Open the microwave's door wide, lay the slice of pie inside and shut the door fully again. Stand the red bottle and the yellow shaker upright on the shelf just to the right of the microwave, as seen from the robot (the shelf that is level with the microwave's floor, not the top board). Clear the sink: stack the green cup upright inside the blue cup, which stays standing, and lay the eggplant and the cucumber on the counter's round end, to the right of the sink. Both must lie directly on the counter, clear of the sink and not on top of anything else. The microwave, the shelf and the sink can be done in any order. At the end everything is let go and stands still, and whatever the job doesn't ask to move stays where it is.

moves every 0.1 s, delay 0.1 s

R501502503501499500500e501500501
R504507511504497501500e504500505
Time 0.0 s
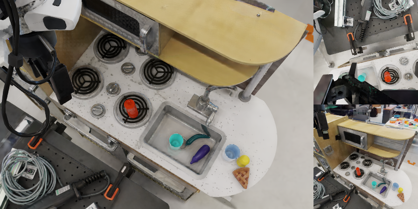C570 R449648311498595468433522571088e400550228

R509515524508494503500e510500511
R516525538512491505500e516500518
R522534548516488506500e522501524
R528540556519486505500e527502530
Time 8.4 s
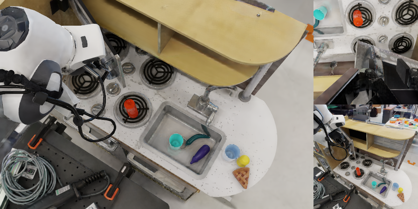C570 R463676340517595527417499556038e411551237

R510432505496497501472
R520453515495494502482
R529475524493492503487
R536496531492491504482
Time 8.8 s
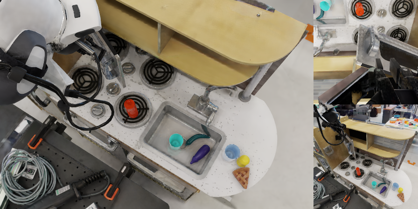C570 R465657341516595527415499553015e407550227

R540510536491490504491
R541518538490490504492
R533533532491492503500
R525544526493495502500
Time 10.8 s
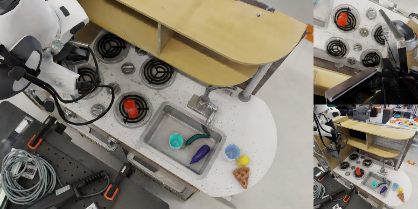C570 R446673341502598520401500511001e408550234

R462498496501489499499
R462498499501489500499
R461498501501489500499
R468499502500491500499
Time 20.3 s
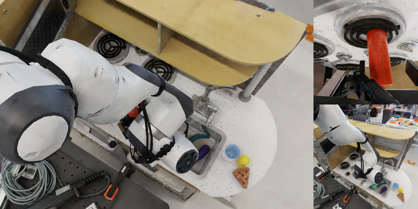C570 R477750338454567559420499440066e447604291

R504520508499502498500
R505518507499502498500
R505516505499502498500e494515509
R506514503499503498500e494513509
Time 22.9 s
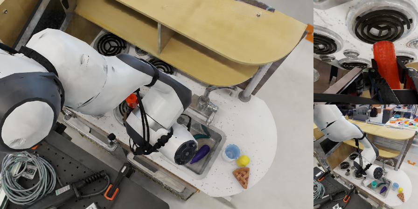C570 R481744342459569559419502441032e442601293

R490487492
R491493492
R493494494
R495492497
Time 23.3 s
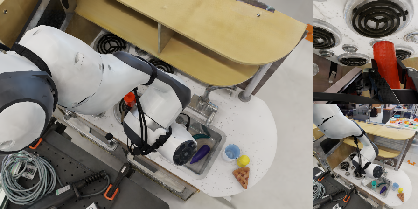C570 R479742341458569559419501441032e442598292

R497492500
R499494501
R500496501
hold
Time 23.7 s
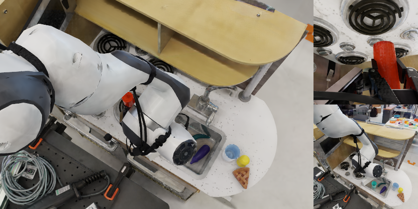C570 R478740340457569559419500441032e441596291

hold
R500502500
R501502500
R501502501
R501502501
R501502501
R501502501
R501502501
R502502500
R502502500
R502502501
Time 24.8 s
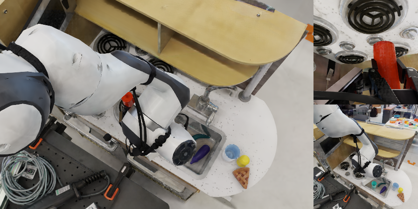C570 R478740340457568559419500441032e441596291

R501502501
R501502501
R501502501
R501502501
R514482500500507500490
R527463500500515500490
R539444500500522500490
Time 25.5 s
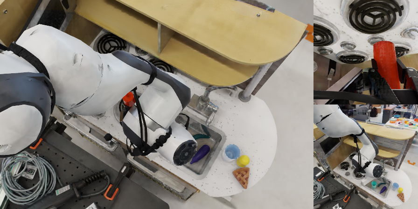C570 R480739340458568560417499444032e441594289

R544430499500526499490
R543424495500529499490
R538423491500530499490
R533427487500530500490
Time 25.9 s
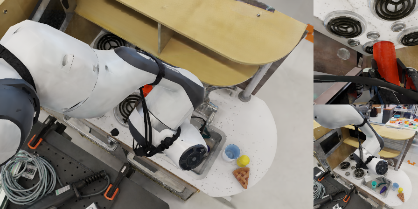C570 R497720341475568569406500466032e440584283

R528432485500530500490
R525437483499530501490
R523441481499530501490
R523446487500529501490
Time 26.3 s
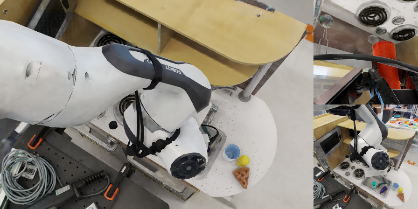C570 R508705339493568573401501490032e435573275

R524450495500529501490
R518467512500522501490
R513482526500515501490
R509495532499509501490e496507512
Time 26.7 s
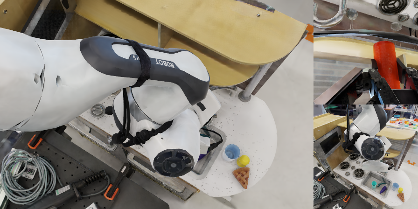C570 R517692339510568573401500514032e431567269

R510505538499506500490
R512512541498505500490
R513514535498504500490
R514515531498504500490
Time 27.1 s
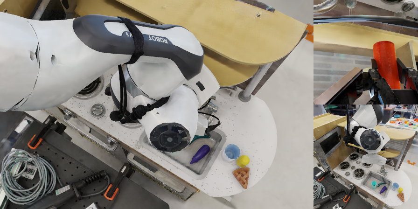C570 R518691352512567573401499517032e430569274

R514513527498504499490
R512510522498504499490
R510508520498504499490
R509507517499504499490
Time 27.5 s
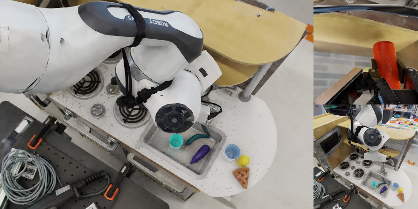C570 R520694359512568573402499517032e432574279

R508506514499504499490
R507507511499504499490
R506508508499503500490
R504508506499503500490
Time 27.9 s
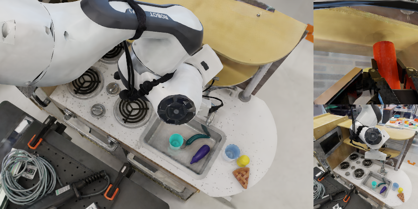C570 R521695363513568573402499518032e432577281

R504508504499503500490
R503508503499503500490
R503507502499503499490
R502507501499503499490
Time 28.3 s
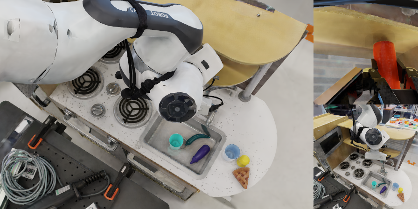C570 R521697364513568572402499518032e433578283

R502505501499503499490
R502503501500503499490
R502502501
R502501500
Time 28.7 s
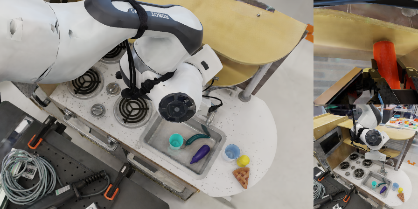C570 R521698364513568572402499519032e433579283

R502501500
R502501500
R501501500499501499522
R501501500499500499522
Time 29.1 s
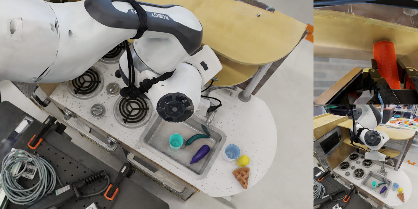C570 R522698364515568572402499521032e433579283

R500500500499500499522
R500500500500499499516
R499500500500499500507
hold
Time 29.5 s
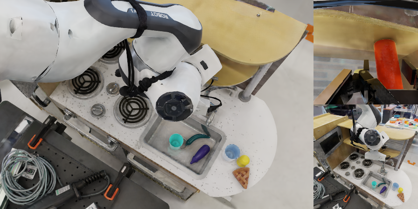C570 R522698364515568572402500521054e433579283

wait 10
R496498487
R494495474
R491493460
R487489451
R483485447
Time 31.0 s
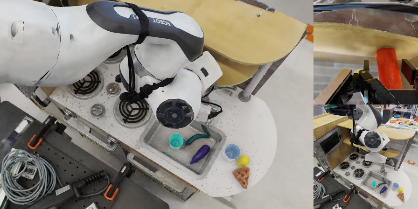C570 R522700358515569570402500521054e433578282

R483484459
R483485458
R485488457
R486490451
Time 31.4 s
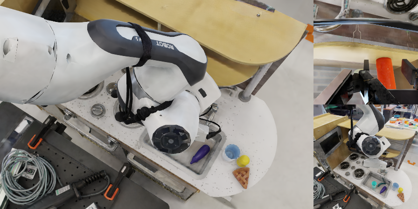C570 R520699344515570570402500521054e432573276

R489490461
R496496463
R503503464502500499500
R508510462
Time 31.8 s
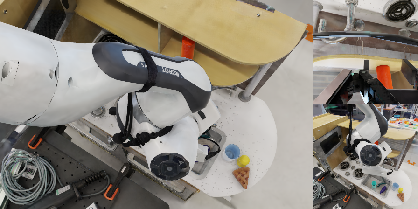C570 R520700333515569570402500521054e434570272

R507508470
R513514473501500500508
R518520475500499500508
R523527473499499500507
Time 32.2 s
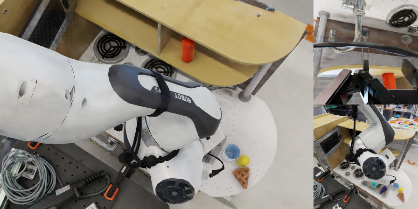C570 R523704324515569571402499521063e437572272

R521523479
R525525479
R527526479
R530529477
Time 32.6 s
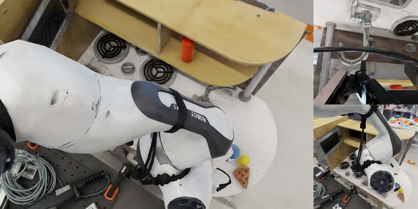C570 R527711318514570570402499521063e442576273

R525523481
R526525479499499499508
R527526479499499499508
R530529477499499499507
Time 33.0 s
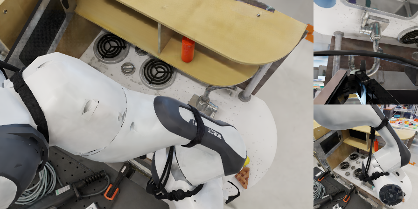C570 R534719311514570570402499521071e450584275

R525523481e524523497
R526525480e526525495
R526527480
R529529478
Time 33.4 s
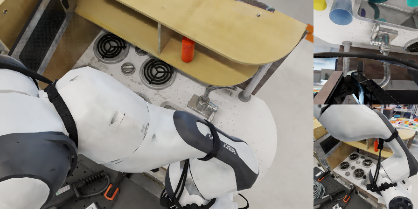C570 R541726304514571569402499521071e456591275

R523524483
R524527482500499499508
R525528481499499499508
R528531479499499499506
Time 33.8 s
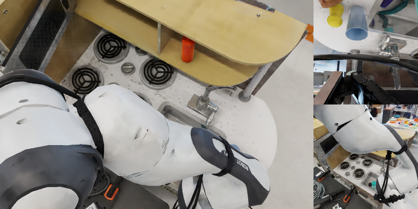C570 R547734297515571569402499522079e463599274

R523525484
R524526482
R526528480
R528529479500500500505
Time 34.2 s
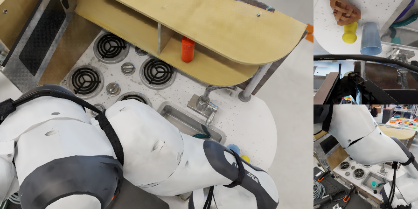C570 R554741291515572568402500521078e468607272

R524525483501500500505
R521524485501500500508
R519521488
R517518490
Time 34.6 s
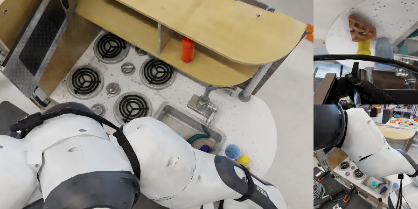C570 R559748285515572568402501521086e472615269

R515515492
R513512494
R511510495
R510508496
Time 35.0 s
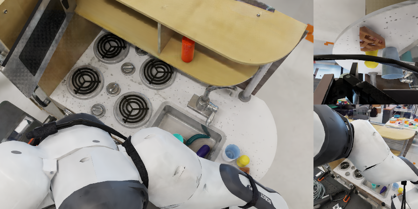C570 R563752282515572568402501520087e475620267

R509508496
R509507496
R508507496
R507506498
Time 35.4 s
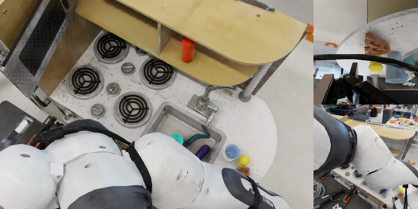C570 R564754281515572568402502520087e476623265

R505504499
R504502500
R503501501
R502500501
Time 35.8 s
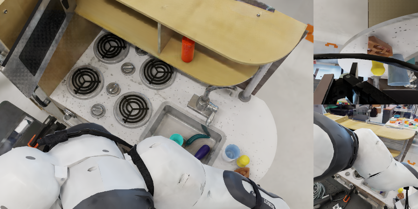C570 R565755280515572568402502520087e476624264

R502500501
hold
hold
hold
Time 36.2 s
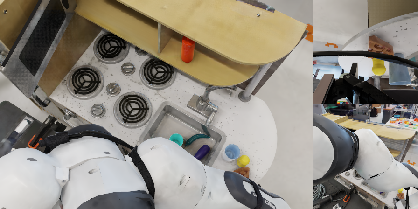C570 R566755281515572568402500521087e477624264

hold
hold
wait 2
R502510510
R504521521
